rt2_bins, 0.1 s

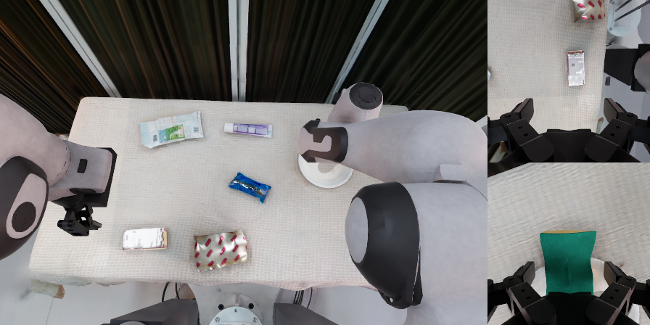R 621 -301 34, 18 -6 -98, -32 -95 0, 85. L 321 260 304, -5 1 -100, -100 -4 5, 85. Camera 198 -32 867, 37 1 -93, 4 -100 0

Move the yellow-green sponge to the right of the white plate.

0 129 127 128 127 128 128 9 128 128 128 128 128 128 0
